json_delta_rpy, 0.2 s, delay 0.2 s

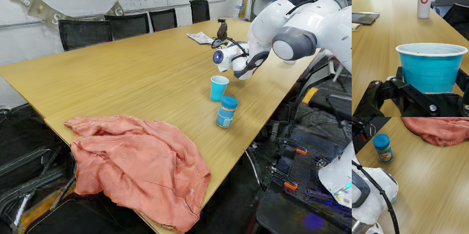R 576 -524 117, -16 -93 -33, -99 17 0, 83. Camera 260 678 570, 44 -66 -61, -80 -59 6

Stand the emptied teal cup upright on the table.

{"arm": {"position": {"x": 0.0, "y": 0.0, "z": -0.4}, "rotation": {"roll": 0.2, "pitch": -0.3, "yaw": -0.2}}}
